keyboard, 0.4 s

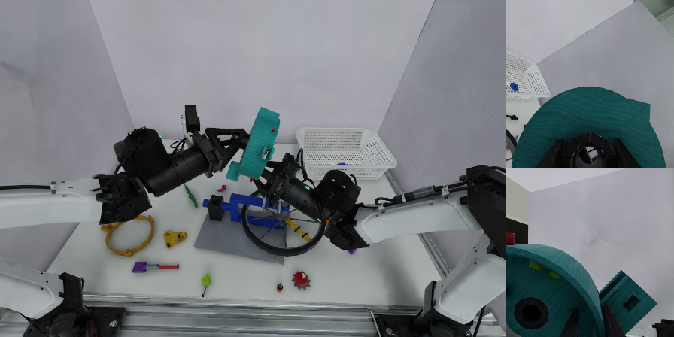R 8 359 416, -84 -25 48, -29 96 -1, 20. L -24 289 420, 82 -14 56, 18 -86 -48, 35. Camera 666, 2 66 75, 100 -2 0

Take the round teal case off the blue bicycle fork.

R> d16 f2 s9 j1 L> x35
